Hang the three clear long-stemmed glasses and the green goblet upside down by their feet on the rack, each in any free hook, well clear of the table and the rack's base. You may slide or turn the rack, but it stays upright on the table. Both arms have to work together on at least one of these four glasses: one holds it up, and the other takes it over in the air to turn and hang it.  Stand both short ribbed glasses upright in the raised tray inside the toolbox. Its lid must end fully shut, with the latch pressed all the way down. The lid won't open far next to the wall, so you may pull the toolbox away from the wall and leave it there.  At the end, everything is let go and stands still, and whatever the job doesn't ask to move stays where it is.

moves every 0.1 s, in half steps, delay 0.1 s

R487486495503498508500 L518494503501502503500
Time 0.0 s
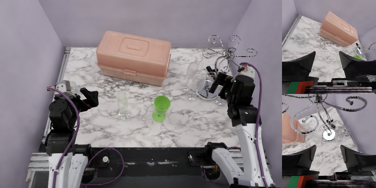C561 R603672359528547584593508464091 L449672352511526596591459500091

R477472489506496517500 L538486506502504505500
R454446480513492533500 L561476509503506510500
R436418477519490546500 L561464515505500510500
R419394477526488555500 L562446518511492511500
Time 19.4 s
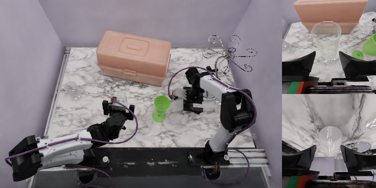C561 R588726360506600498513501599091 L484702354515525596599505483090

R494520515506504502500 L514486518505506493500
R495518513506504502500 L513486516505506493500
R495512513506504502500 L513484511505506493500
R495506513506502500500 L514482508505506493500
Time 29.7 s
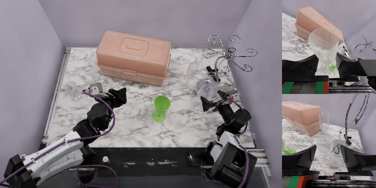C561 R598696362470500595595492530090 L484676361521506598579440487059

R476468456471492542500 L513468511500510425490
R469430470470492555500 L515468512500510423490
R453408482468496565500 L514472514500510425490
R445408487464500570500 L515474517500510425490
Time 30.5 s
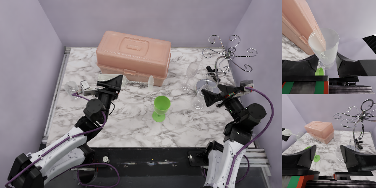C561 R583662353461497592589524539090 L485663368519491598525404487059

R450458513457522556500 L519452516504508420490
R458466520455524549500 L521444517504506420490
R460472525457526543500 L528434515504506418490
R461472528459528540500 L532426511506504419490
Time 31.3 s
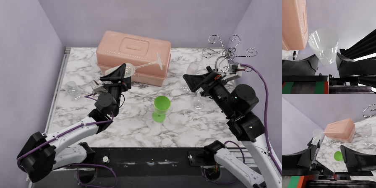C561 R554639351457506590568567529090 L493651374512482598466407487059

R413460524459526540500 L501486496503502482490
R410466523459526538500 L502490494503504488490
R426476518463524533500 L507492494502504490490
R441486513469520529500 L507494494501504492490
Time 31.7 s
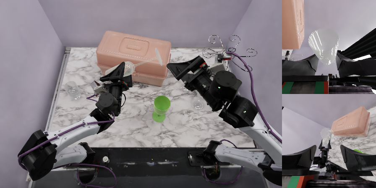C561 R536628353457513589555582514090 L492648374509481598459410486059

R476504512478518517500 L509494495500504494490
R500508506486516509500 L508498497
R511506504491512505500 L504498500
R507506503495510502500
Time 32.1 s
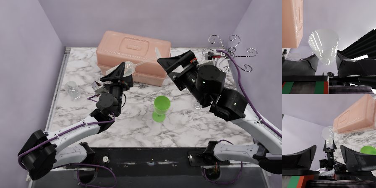C561 R529627354460519590548588503090 L493648373510480597456411486059

R505510504496506500500
R503510503496506499500
R503510503496504499500
R501508503
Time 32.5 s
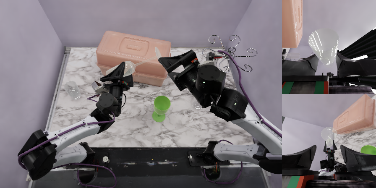C561 R530627355462519591547588501090 L493647373510480597456411486059

R499506502
hold
hold
hold
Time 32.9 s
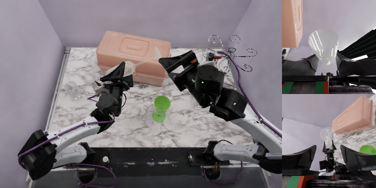C561 R530628355464521591548588499090 L493647373510480597456411486059

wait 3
R492500520
R488500542
R482504557500498500500
R481502559
R479496548503492503500
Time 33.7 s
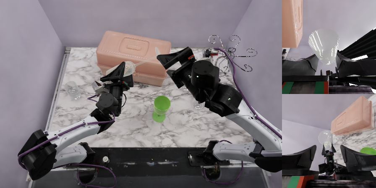C561 R529631361466523591549587496090 L493647373510480597456411486059

R485486526505492504500
R487482523507492505500
R488482519507494505500
R489484523507496505500
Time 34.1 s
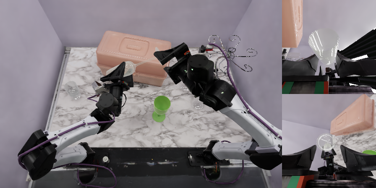C561 R527632366464524590549587496090 L493647373510480597456411486059

R491488524506498502500
R493488519506496502500
R493486519506498502500
R495486519507498503500
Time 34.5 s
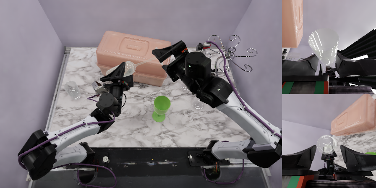C561 R526632368464524590549587496090 L493648373510480597456411487059

R494486521507498503500
R495490517506498502500
R497488512506498502500
R499486508506498502500
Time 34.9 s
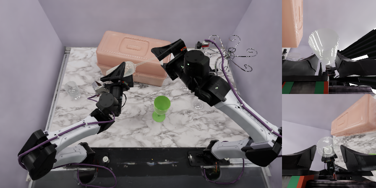C561 R525632370464524590548587496090 L493648373510480597456411487059

R500484506506498502500
R500484506506498502500
R500486506506498502500
R500490504
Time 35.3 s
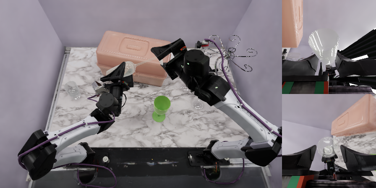C561 R525632371463523590548588497090 L493648373510480597456411487059

R501494503504498501460
R499496502502498501460
R500500500500500500460
R500500500500500500460
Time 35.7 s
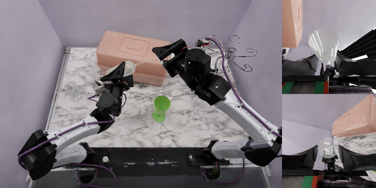C561 R525631371463522590548588499074 L493647373510480597455412486059

R500500500502500501460
R500500500500500500460
hold
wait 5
L500502500500500500533
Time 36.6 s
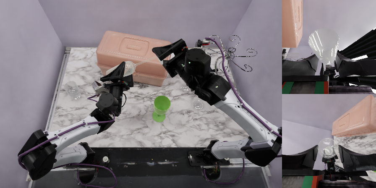C561 R525631371463522590548588499074 L493647373510480597455412486059

L500502500500500500533
L500504500500500500531
hold
hold
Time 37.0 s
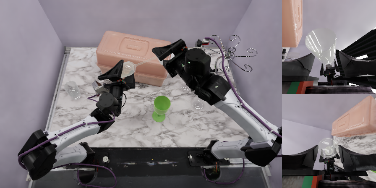C561 R525631371463522590549587499074 L493647373510480597455412486090

hold
L500504500
L500506500
L499506502
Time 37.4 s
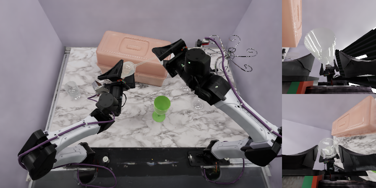C561 R525631371463522590549587499074 L493647373510479597455412486090

L497506501
L498506499
L501506477
L502510456
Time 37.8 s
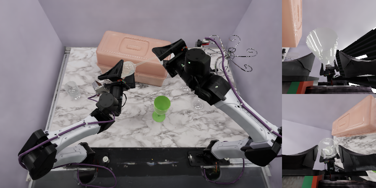C561 R525631371463522590548588499074 L494647373510479597455412486090

L509516417500500504500
L506520393502498507500
L521526431506496524500
L535532482510496540500
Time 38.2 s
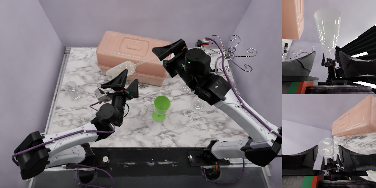C561 R525631371463522590548588499074 L499648360517478596456411488090

R524492505503502499490 L551540529515494555500
R545484511504506500490 L568546540516500564500
R586470521508510497490 L580534536520508564500
R615458524513512494490 L583508528524514559500
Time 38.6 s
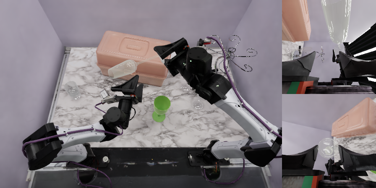C561 R528631374465522591548588497074 L508659362522481596482403485090

R634448527514512491490 L588492528527516556500
R635446529517510489490 L592500528527516558500
R623454537514506486490 L592510529525516561500
R614460545515502484490 L592514529525514563500
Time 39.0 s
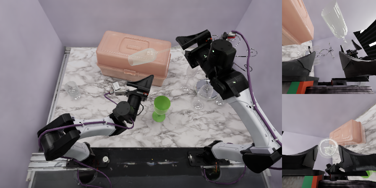C561 R551626382478519596549587495074 L522663366534481592509403476090

R606464552513500484490 L591516531525514563500
R597474564512500481490 L591522531524514565500
R590482576509500478490 L590534533522514569500
R590486583509500476490 L588542534520512570500
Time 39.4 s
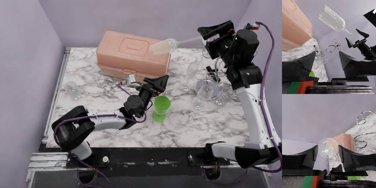C561 R573624392488518598553584492074 L536667370546482587533412465090

R590484587512500475490 L584544537520512570500
R592484588513502473490 L582546538520512570500
R592486590512504470490 L577550539519512572500
R589490591509504467490 L575554540519512572500
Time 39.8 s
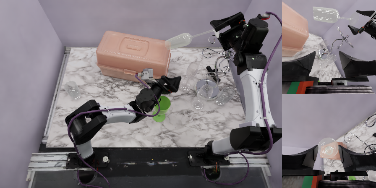C561 R590627407495521598560579486074 L550673375555489582555430454090

R593496590506506464490 L570558540519512572500
R596502589503506460490 L565562543519510572500
R603512581496508455490 L560566545519510572500
R607522572490510453490 L555566545519510572500
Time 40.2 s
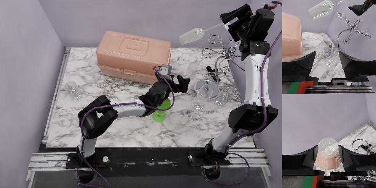C561 R606630422504522598569570482074 L561681380562500578570455445090

R606530548481512450490 L548566547519510572500
R606536526476514447490 L543566549520510570500
R603534495470514445490 L530558544516510562500
R602530471467514446490 L520552538514508553500
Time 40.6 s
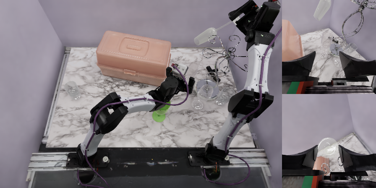C561 R623635432514527595581553473074 L570691386565512575576484437090

R598524442465514447490 L505536526508504535500
R595518423465514447490 L497516518505502521500
R583514410464512449490 L492504514500500511500
R572500399467510453490 L493494512
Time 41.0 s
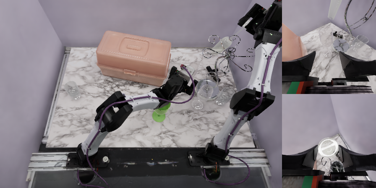C561 R638641426527536589587530461074 L572697388564520574575500434090

R555486393472508457490 L495490513
R541472389475506460490 L495490513
R503468415485498468490 L495490513
R470472445492492477490 L496494509
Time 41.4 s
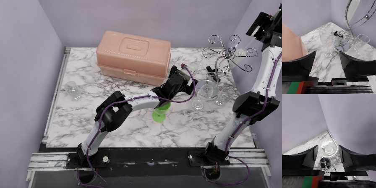C561 R647642414538543582588509454074 L571697389564521574575501434090

R445488465493488484490
R438492478496486488490
R450488485500488489490 L501500496
R470476488504492491490
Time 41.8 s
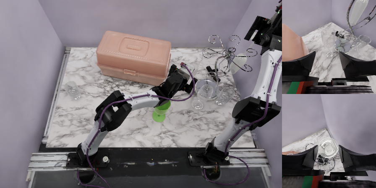C561 R642644409536546581590504457074 L571697391563522574576501435090

R489466489506496490490
R495466491506498490490
R495468490506498490490
R495466490506498490490
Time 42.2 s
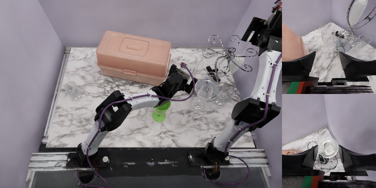C561 R640644408535546581591504459074 L571697391563522574576501435090

R495468490506498490490
R497474492506498491490
R497486497
hold
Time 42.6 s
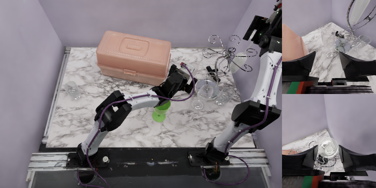C561 R640639407536542583591501460074 L571697391563522574576501435090

R498516506
R500520506495500502490
R500516504
R503510503
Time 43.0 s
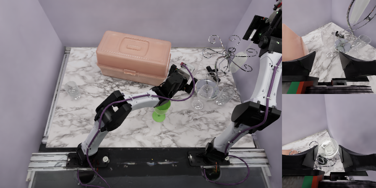C561 R639639407536541584592500460074 L571697391563522574576501435090

R503508503
R501508503
R501508503
R501508503
R501508503
R501508503
R501508503
R502504501
hold
